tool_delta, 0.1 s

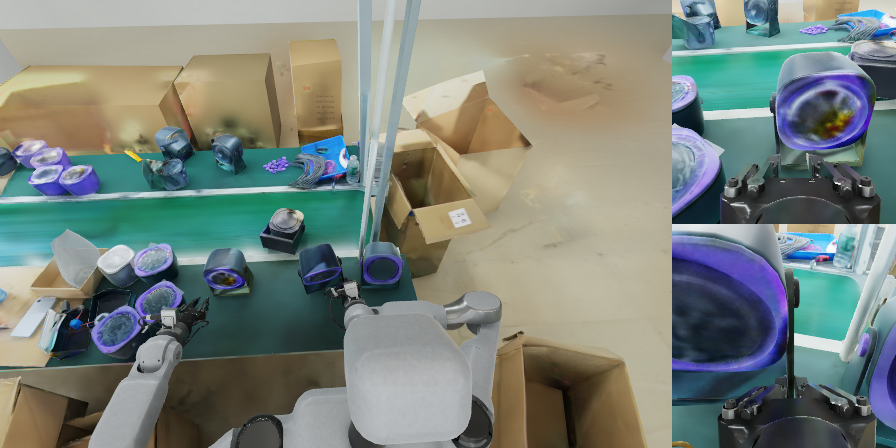R 21 1055 631, -16 55 82, 96 -10 25, 7. L -473 1002 517, -2 55 83, 100 2 1, 29. Camera 1137, 0 76 65, 100 0 0

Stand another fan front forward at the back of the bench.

R486520514491488515493 L500500500500500500501
